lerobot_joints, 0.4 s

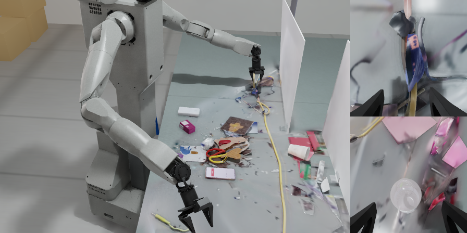R joints -35 -59 39 58 -85 -25 -25, 710 -730 251, 63 -41 -66, -56 -83 -1, 72. L joints 21 56 -23 -48 -18 -7 64, 539 704 102, 18 -11 -98, -92 -38 -13, 49. Torso joints -194. Base. Head 0 57. Camera 986 -1529 1310, -36 74 -56, 90 43 0
{"right_j1.pos": -34.8, "right_j2.pos": -59.1, "right_j3.pos": 38.7, "right_j4.pos": 57.9, "right_j5.pos": -85.4, "right_j6.pos": -25.5, "right_j7.pos": -24.6, "right_grip.pos": 80, "left_j1.pos": 21.4, "left_j2.pos": 55.9, "left_j3.pos": -23.1, "left_j4.pos": -47.6, "left_j5.pos": -17.7, "left_j6.pos": -6.7, "left_j7.pos": 63.8, "left_grip.pos": 54, "t1.pos": -193.8, "forward.pos": 0.0, "left.pos": 0.0, "turn_left.pos": 0.0, "pan.pos": 0.0, "tilt.pos": 56.9}

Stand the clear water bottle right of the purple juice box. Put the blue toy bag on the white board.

{"right_j1.pos": -34.8, "right_j2.pos": -59.1, "right_j3.pos": 38.7, "right_j4.pos": 57.9, "right_j5.pos": -85.4, "right_j6.pos": -25.5, "right_j7.pos": -24.6, "right_grip.pos": 80, "left_j1.pos": 21.4, "left_j2.pos": 55.6, "left_j3.pos": -23.2, "left_j4.pos": -47.5, "left_j5.pos": -17.8, "left_j6.pos": -6.9, "left_j7.pos": 63.8, "left_grip.pos": 54, "t1.pos": -193.8, "forward.pos": 0.0, "left.pos": 0.0, "turn_left.pos": 0.0, "pan.pos": 0.0, "tilt.pos": 56.8}
